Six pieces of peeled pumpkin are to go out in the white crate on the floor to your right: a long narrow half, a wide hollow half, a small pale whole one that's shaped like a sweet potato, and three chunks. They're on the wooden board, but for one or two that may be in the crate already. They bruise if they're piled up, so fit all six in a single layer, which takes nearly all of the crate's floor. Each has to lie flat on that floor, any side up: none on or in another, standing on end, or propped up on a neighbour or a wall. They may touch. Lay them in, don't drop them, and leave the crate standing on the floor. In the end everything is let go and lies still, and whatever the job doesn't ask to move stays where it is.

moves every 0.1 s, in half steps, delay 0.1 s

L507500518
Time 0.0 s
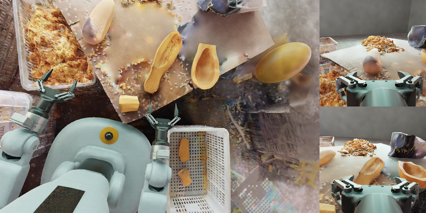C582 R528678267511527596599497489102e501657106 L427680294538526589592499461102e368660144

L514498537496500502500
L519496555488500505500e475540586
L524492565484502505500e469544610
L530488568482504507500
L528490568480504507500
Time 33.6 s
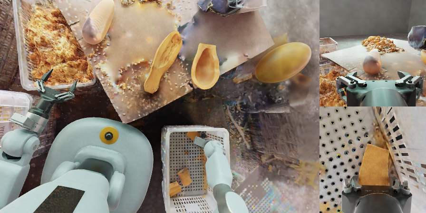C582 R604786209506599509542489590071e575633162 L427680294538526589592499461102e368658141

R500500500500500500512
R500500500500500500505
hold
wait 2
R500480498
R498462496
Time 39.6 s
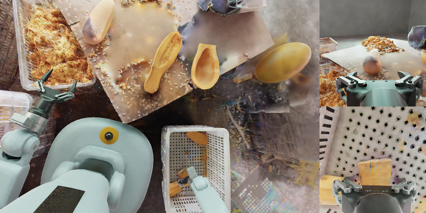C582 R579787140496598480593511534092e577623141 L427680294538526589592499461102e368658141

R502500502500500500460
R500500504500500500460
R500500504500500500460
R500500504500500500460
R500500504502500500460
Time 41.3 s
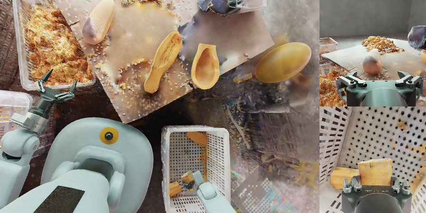C582 R580760142496598482593510534070e582597139 L427680294538526589592499461102e368658141

R493380490
R494382492
R494380492496504502490
R494380492498508502490
R501382486500512500490e469378526
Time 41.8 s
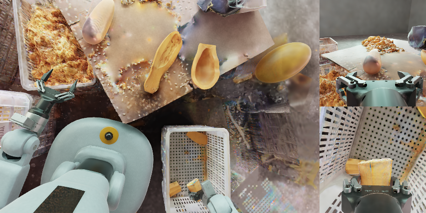C582 R580730141495598481594511531070e579568139 L427680294538526589592499461102e368658141

R504384474498514500490e462380532
R515408447494510500490
R520430433496510500490
R520464429496510502490
R522488437496508500490
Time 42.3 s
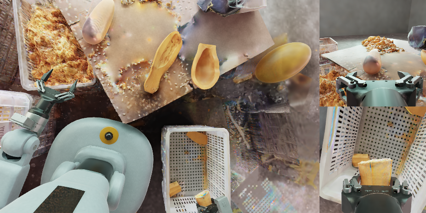C582 R583710132493598483597511522070e573548143 L427680294538526589592499461102e368658141

R519500451496506500490
R512500459
R510500467
R506502470
R506502472498502500490
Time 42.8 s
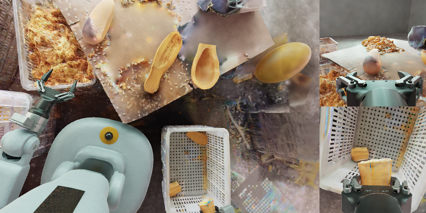C582 R587711125492598482597511520070e573548143 L427680294538526589592499461102e368658141

R504502474
R507502476
R507502478
R507500478496502500490
R503498480
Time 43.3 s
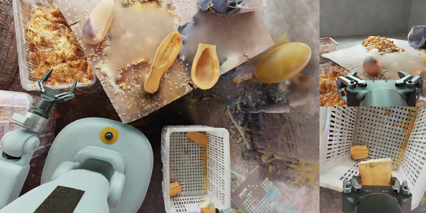C582 R588712122492598483598511519070e574550143 L427680294538526589592499461102e368658141

R501498486
R499498488
R499498490
R499498490
R499498488
R500498492
R500500494
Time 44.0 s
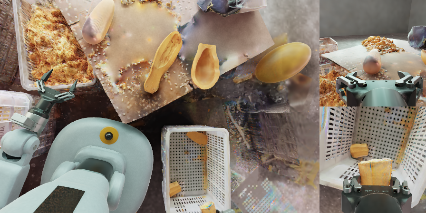C582 R588712121492598481598511518070e574551143 L427680294538526589592499461102e368658141

hold
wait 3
R500520498
R500540498
R500558498
R502566496
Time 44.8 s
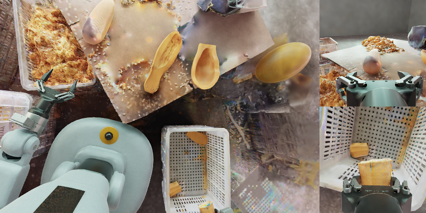C582 R588718120492598481598512518070e576557142 L427680294538526589592499461102e368658141

R502570496
R502570496
R504570496
R506570496
R506570498
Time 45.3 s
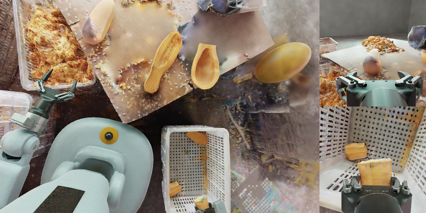C582 R588736118491598481598512518070e581573140 L427680294538526589592499461102e368658141

R504570498
R506570498
R506570498
R506572498
R506570500
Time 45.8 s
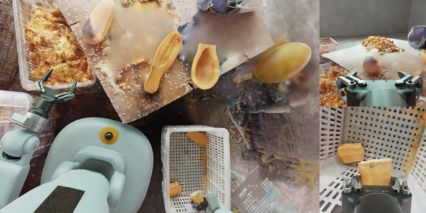C582 R588754117491598481598512518070e582590138 L427680294538526589592499461102e368658141

R506570500
R506570500
R504570502
R504568504
R506544506
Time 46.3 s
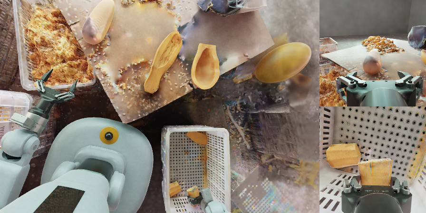C582 R588771116491598480598512518070e581607138 L427680294538526589592499461102e368658141

R506536508
R508538508
R502540508
R504524508e489524491
R506518508e491518490
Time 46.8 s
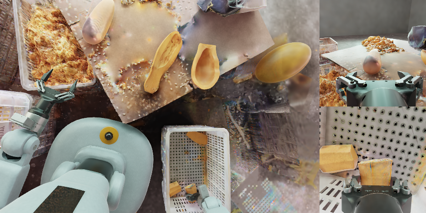C582 R588780117492598481598512519070e578617138 L427680294538526589592499461102e368658141

R504518502
R500520500
R500518502
R502512504
R502512506
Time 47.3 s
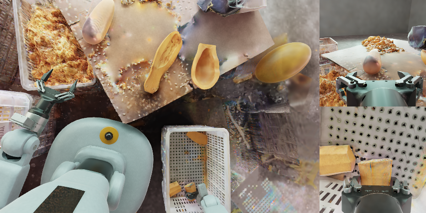C582 R588784116492598480598512518070e576621137 L427680294538526589592499461102e368658141

R502514508
R502516508
R502510508
R504504508
R504500508
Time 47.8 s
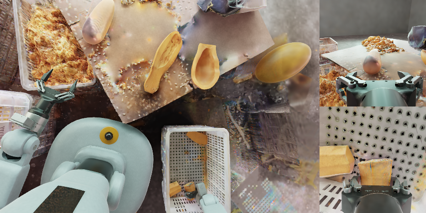C582 R588786116492598480598512518069e575624137 L427680294538526589592499461102e368658141

R502502508
R500502508
R502500508
R500500506
R500500504
hold
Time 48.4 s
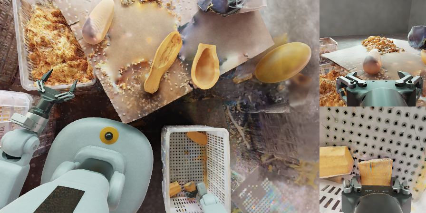C582 R589786117492598481598512518069e575624137 L427680294538526589592499461102e368658141

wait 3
R500500500500500500514
R500500500500500500512
R500500500500500500509
hold
hold
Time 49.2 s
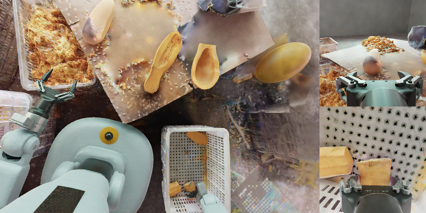C582 R589786117492598481598511518080e576622137 L427680294538526589592499461102e368658141

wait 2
R502480502
R504460502
R508432498
R502414496
R498396494
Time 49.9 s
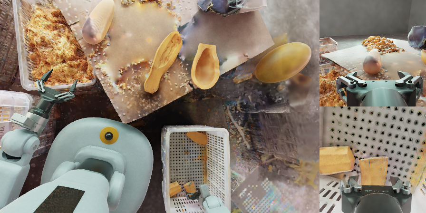C582 R590774118492598481598511518080e579612137 L427680294538526589592499461102e368658141

R494386496
R492428494
R492476494
R488500497
R496500494
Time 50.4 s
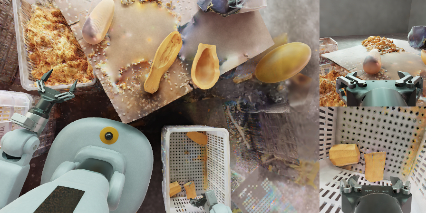C582 R590760118492598481598511518080e582596138 L427680294538526589592499461102e368658141

R498500494
R498500496
hold
hold
R500454498
R500406498
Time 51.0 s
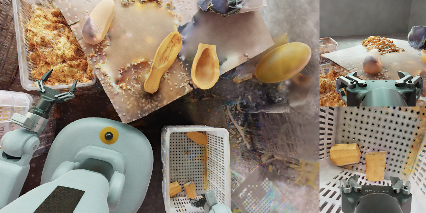C582 R589757118491598481598512518080e582591139 L427680294538526589592499461102e368658141

R506378498
R498380500
R492380504
R490380507
R485384519
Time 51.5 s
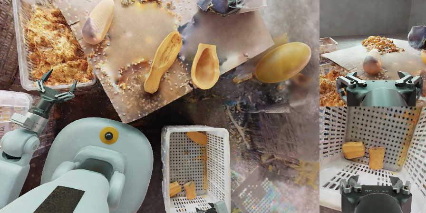C582 R590727118492598481598511518080e579565144 L427680294538526589592499461102e368658141

R480386527e464392542
R469398550506500504500e458400543
R462406562508500506500
R462432564512504505500
R466454564514504507500
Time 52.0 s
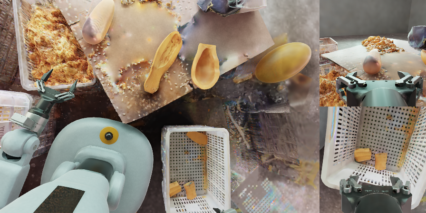C582 R583703129490599486598513517080e571542151 L427680294538526589592499461102e368658141

R466466560514504507500
R470474564516504507508
R466480568516504507508
R468484566516504507506
R464488568516504507508
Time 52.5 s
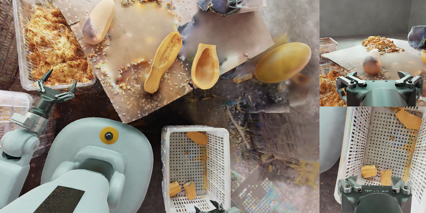C582 R574697144482598500597517515087e565535150 L427680294538526589592499461102e368658141

R464492568516504507507
R464492568517504509505
R466494568516506507508
R466494570516506507507
R464494568516504507506
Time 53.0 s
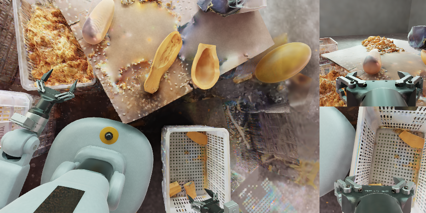C582 R565695160477596514597522512098e564534147 L427680294538526589592499461102e368658141

R464496568516504507500
R462496570518506507500
R464496570518506507500
R464494568516506507500
R464494570516506507500
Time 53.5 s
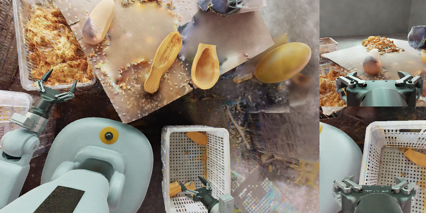C582 R556694177472592529596526510099e565537143 L427680294538526589592499461102e368658141

R464494568516506507500
R464494568516506507500
R462494570518506507500
R462494568516506507500
R462494568516506507500
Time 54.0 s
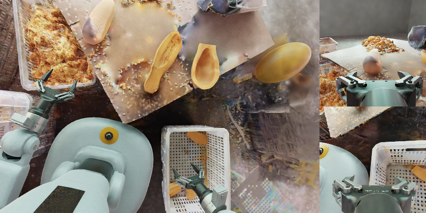C582 R547694193469585543595531508099e568542140 L427680294538526589592499461102e368658141

R462492570516506505500
R462492568516506507500
R462492568518506507500
R464494568518508507500
R462492566516508507500
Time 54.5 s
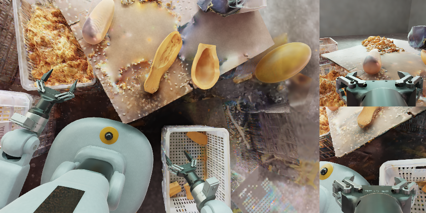C582 R539693209468576556594535506099e572550137 L427680294538526589592499461102e368658141

R462492568516508507500
R462490570516508507500
R462492566516508505500e522550505
R462490568516508505500
R458494565514506507500
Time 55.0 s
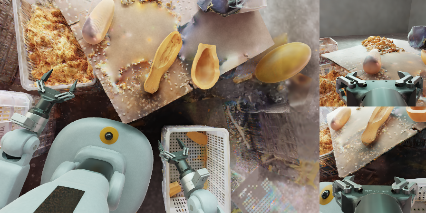C582 R530691226470566568592538503099e577563137 L427680294538526589592499461102e368658141

R462492564514506507500
R464490566514506505500
R462490568512506503500
R462490568510504503500
R460490569508502504500
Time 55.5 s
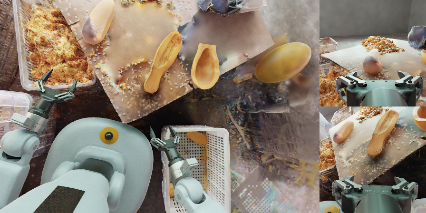C582 R521691241472559576591542502099e581580137 L427680294538526589592499461102e368658141

R464490570
R466488570
R468486572
R468488572
R468488570
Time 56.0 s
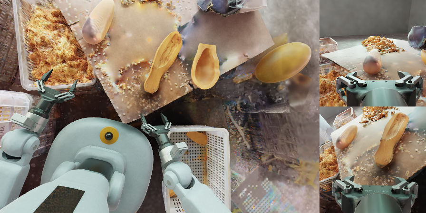C582 R511690257471557577590543502099e582599141 L427680294538526589592499461102e368658141

R468488570
R468490572
R468488572
R470490572
R468488572e474584540
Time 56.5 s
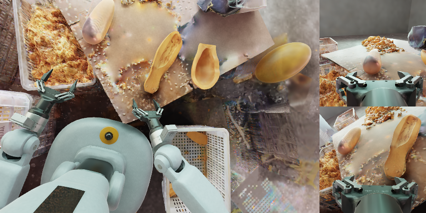C582 R502689273471557577590543502099e580619149 L427680294538526589592499461102e368658141

R470490570e472580542
R470490570
R470494570
R470490570
R470492568
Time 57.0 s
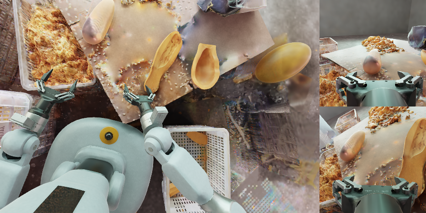C582 R494688289471557577590543502099e573636162 L427680294538526589592499461102e368658141

R470492570
R470492570
R470492570e459544557
R468494568e455542557
R470494568
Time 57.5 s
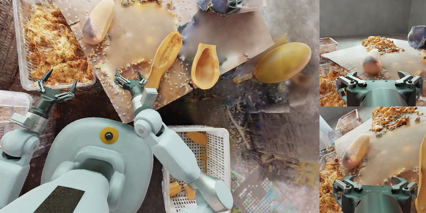C582 R484687304471557577590543503099e564646177 L427680294538526589592499461102e368658141

R472494570
R472494570
R472494568
R472494568
R470494568
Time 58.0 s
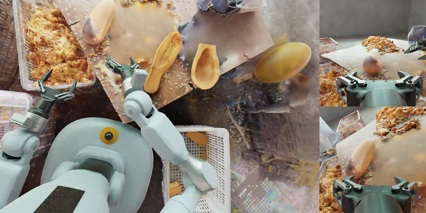C582 R476686320471556577590543502099e553651192 L427680294538526589592499461102e368658141

R470494568
R470496568
R470498570
R470496566
R472498566
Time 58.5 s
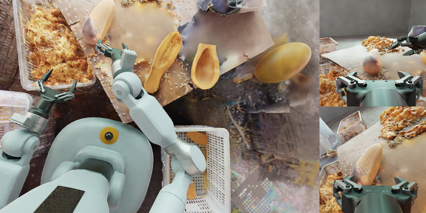C582 R467685336471557577590543502099e543651206 L427680294538526589592499461102e368658141

R470500568
R472502566
R486500541e486474539
R490504535e492474535
R490504539
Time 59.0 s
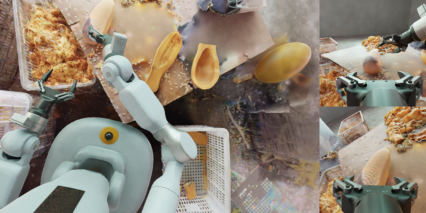C582 R461686348471557577590543502099e534648217 L427680294538526589592499461102e368658141

R484504539
R490502533
R496506526
R497508520e495482518
R497508516e499482516
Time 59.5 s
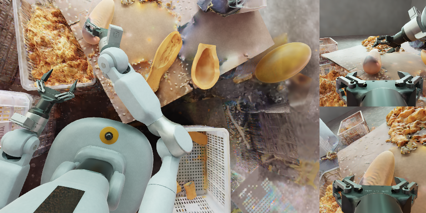C582 R457688355471557577590543502099e530645222 L427680294538526589592499461102e368658141

R499506514
R499506514
R499508514
R499506512
R500502508e503488510
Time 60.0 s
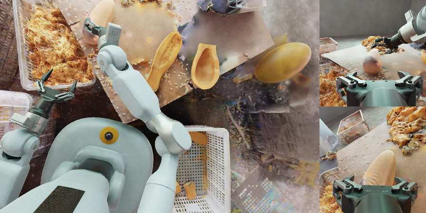C582 R455690357471557577590543502099e529643225 L427680294538526589592499461102e368658141

R502498506e506488508
R506496506
R508496506
R506498504
R506498504
